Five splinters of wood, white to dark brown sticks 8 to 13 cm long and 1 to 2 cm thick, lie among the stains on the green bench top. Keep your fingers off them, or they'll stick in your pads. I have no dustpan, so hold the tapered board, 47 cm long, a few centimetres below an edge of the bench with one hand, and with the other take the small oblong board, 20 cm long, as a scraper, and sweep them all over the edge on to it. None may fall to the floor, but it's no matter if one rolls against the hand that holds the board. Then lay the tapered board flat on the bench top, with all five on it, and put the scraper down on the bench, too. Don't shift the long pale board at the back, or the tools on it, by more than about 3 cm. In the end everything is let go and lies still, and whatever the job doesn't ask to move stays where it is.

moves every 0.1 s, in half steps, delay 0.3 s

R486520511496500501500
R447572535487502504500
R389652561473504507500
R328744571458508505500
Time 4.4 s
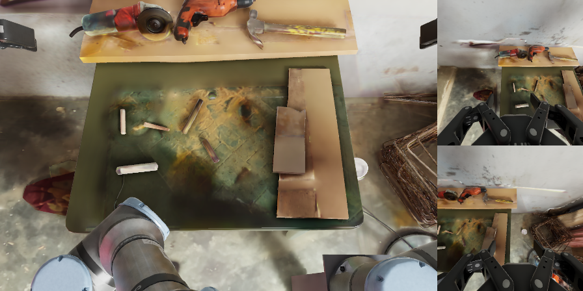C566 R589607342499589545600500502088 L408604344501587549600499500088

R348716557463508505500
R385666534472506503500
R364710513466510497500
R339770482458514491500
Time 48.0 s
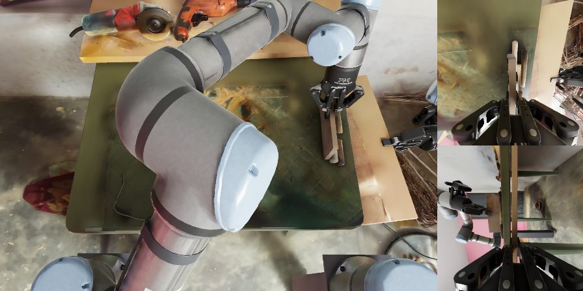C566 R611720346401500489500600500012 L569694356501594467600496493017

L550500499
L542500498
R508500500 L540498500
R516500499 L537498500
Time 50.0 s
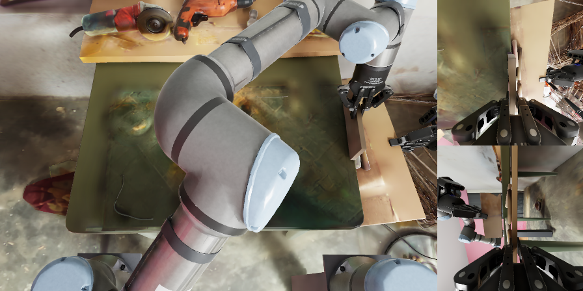C566 R616720346401500489500600500012 L585693355502594467600496494017

L493486504500500497490
L493486504
L493488504
L493488504
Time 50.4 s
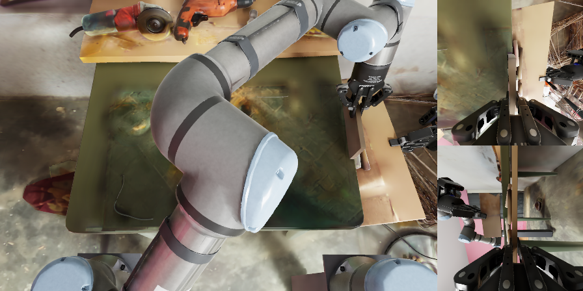C566 R616720346401500489500600500012 L584692355502594467600495494017

L493488504
L493488504
L493486504
L493486504500500497490
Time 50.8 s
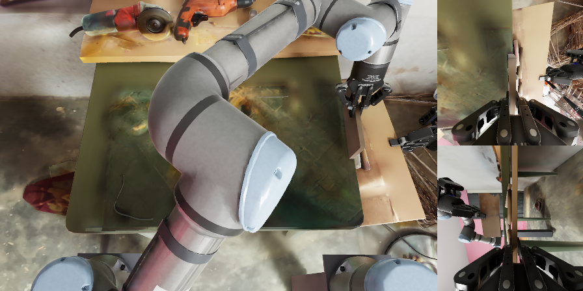C566 R616720346401500489500600500012 L583691355503594467600495494017

L493486504
L493488504
L494490503
L496490504
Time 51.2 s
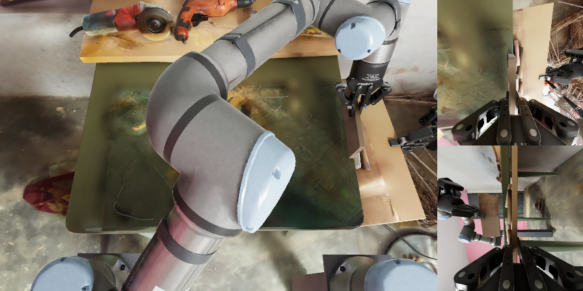C566 R616720346401500489500600500012 L583690355503594466600494494017

L496492504
L497492503
L497494503
L499496504
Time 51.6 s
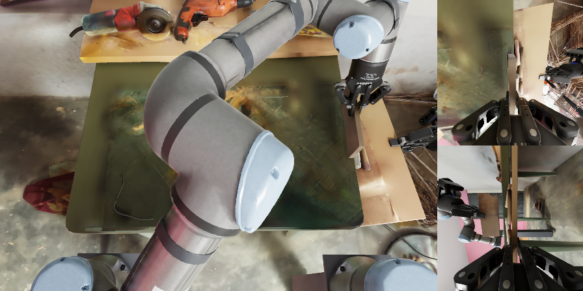C566 R616720346401500489500600500012 L582689355504594466600494494017

L500498503
hold
hold
hold
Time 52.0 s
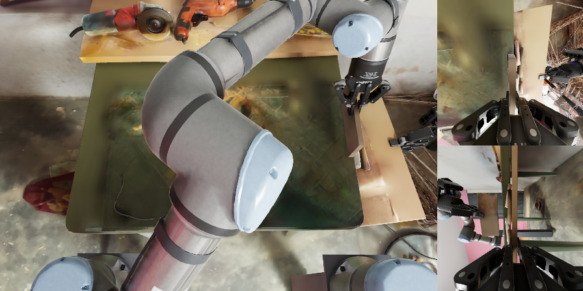C566 R616720346401500489500600500012 L582689355504594467600493494017

R508500500 L489500500501500496490
R517502500500500503490 L476500498501500490490
R525504500 L466500497500500486490
R530506499500500506490 L460500497500500483490
R533504499500500506490 L455500497500500483490
R533500499500500508490 L455500497500500483490
R528492497499500507490 L452500497500500483490
